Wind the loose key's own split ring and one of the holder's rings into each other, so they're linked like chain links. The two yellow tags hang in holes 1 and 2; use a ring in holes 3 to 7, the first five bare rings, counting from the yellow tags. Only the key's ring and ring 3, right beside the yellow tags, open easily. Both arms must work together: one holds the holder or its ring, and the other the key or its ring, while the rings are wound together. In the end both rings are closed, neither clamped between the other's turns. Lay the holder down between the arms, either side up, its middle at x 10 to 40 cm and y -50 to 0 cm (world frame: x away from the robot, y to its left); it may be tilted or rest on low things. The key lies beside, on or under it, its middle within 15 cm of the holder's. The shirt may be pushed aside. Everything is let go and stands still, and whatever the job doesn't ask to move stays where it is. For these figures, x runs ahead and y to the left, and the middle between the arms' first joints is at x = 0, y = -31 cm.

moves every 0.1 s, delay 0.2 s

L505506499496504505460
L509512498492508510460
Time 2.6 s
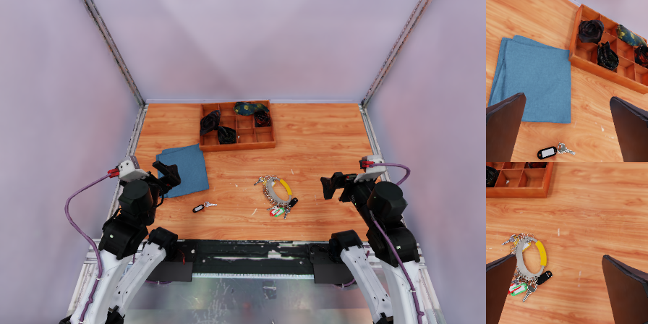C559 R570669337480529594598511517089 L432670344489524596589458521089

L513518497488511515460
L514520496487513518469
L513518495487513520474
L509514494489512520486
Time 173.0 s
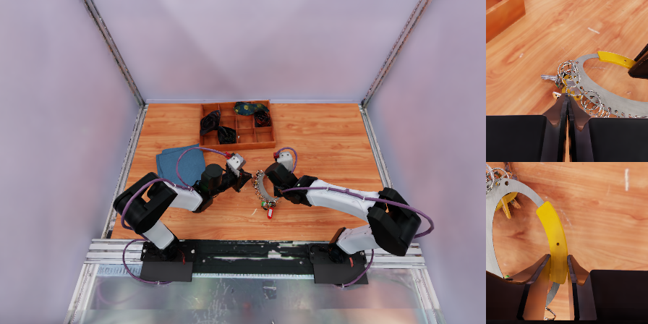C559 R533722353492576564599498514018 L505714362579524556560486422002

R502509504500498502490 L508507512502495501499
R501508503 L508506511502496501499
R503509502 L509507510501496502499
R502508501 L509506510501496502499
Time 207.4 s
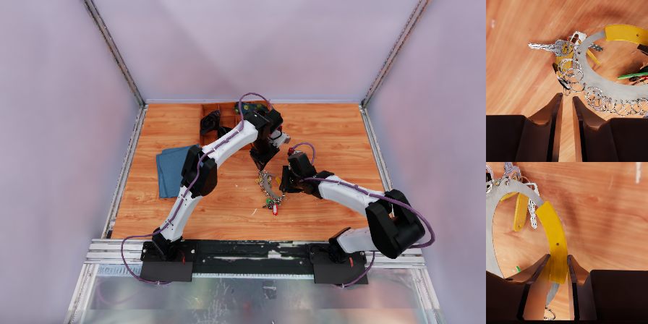C559 R537727355470582549595527513018 L516715370526597497558482421012

L498500497502510496500
L500496499503510494500
L500497499503510494500
L500497499504510494500
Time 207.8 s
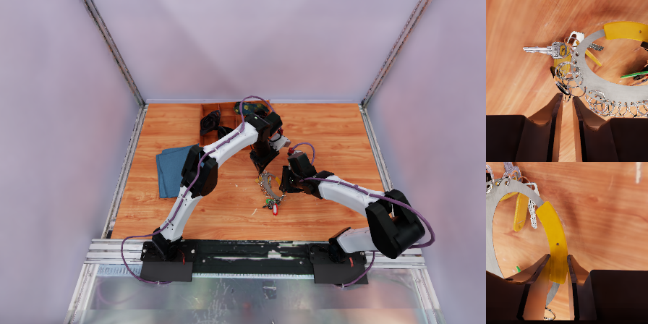C559 R537727355470582549595527513018 L516719369526596493553480417012

L500496500503508495500
L500495500503506496500
L500495501502504497500
L499495501502503497500
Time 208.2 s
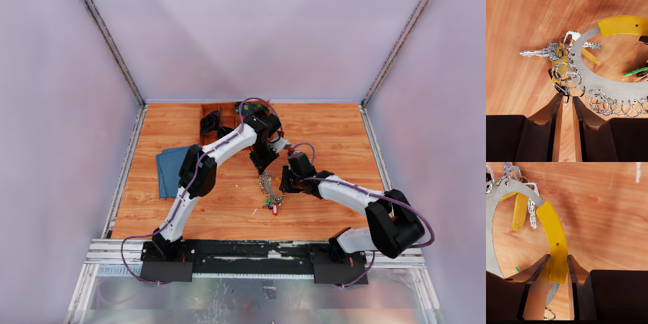C559 R537727355470582548595527513018 L516719368529596492546479413012

L499495501502502498500
L499495501502502498500
L499495501
L499495501
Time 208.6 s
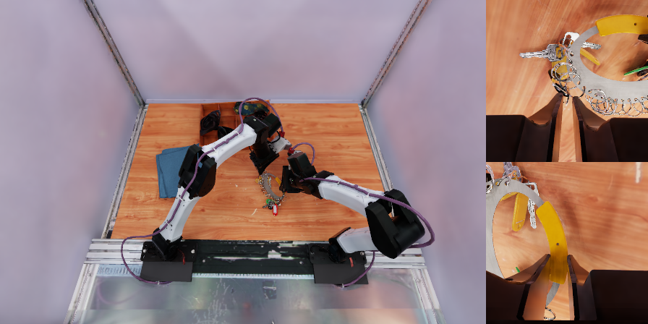C559 R537727355470582548595527513018 L516719368529595492544479412012

L499496501
L499498501
hold
hold
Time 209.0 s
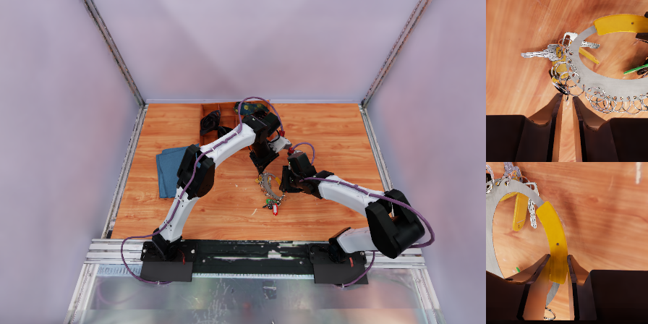C559 R537727355470582549595527513018 L516718368531595493542480411012

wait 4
L500501499
L501501499
L501502500499499500488
L501501500499499500488
L501501500499499500493
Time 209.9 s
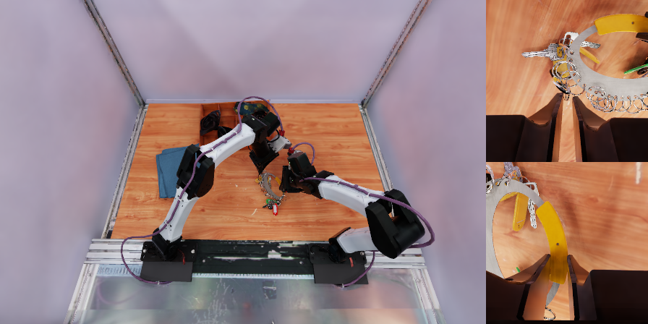C559 R537727355470582549595527513018 L516718369531595494542480411010

hold
L501502499
hold
hold
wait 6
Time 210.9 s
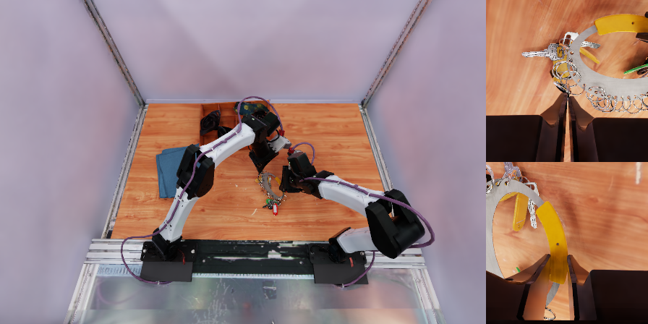C559 R537727355470582549595527513018 L516718369531595493542480412004

hold
hold
L500501500502500494497
L500500500504499487497
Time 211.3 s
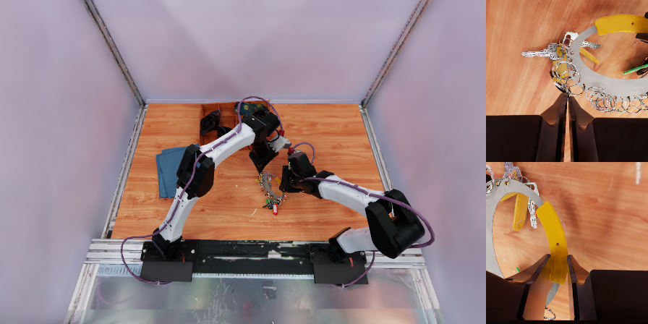C559 R537727355470582549595527513018 L516718369531595493543480412004

L499499499506498480497
R498498502 L499492503509497477497
R498497503 L503489506511497474497
R498498503 L508487509512498473497
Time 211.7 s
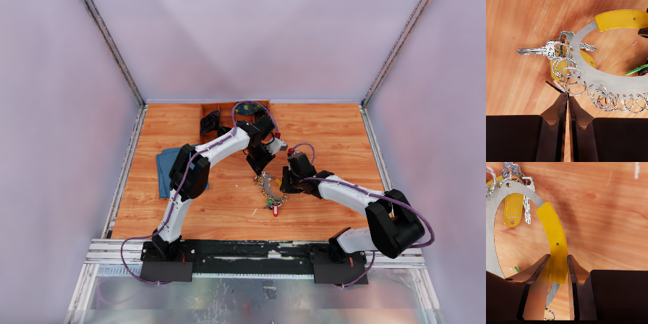C559 R538728354470583547595527513018 L514720367540592494542476413004

R499498503 L510487509512498472497
R499498503 L510487509512498471497
R499498502 L510486508512498471497
R499499502 L510486508513499471497
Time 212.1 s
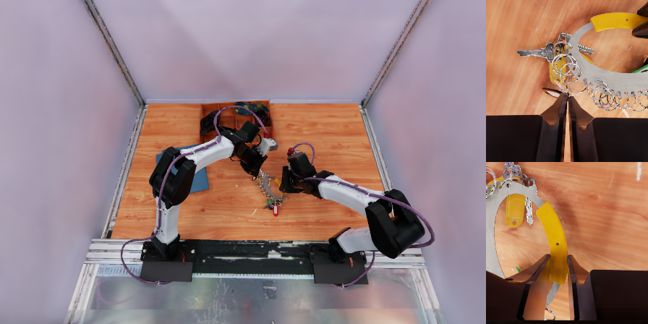C559 R537727354470583548595527513018 L512720366559581502541473413004

R499498501 L511485508511500478497
R499499501 L511485508509500485497
R499499501 L511485508507501491497
R498499499 L509486507506501493497
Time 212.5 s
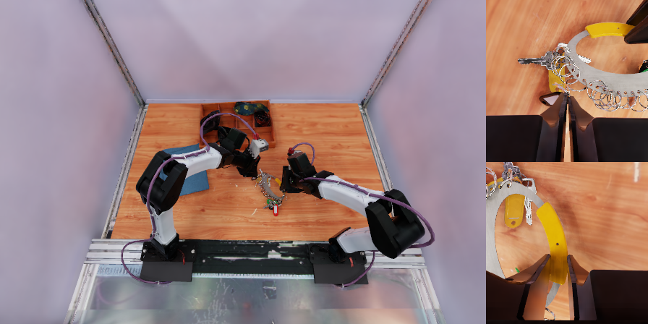C559 R538727355471582548596526513018 L512721366574567509537470412004

R498500498 L507488504505501494497
R498500497 L507488503505501495497
R498501497 L504491502504501496497
R499502497 L502494500502501498497
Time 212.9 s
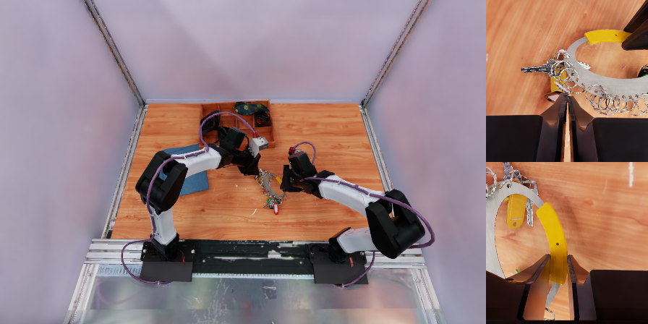C559 R538727356471582550596527512018 L514719368577563511536471411004

R501503497 L501496499
R502504496 L501497499
R502504496 L500498499
R502504496 L500498499
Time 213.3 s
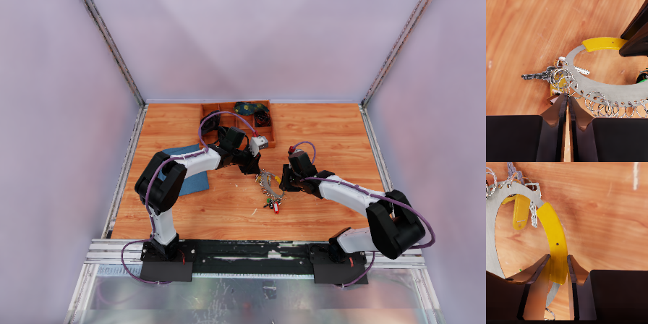C559 R537726356469581550595528513018 L514718369578561512535472411004

R502504496 L500497499
R502504496 L501498499
R502503496 L501498499
R502503496
R502503497
R502503497
R502503497
R502503497
R502503497 L501498500
R502502498 L501498501
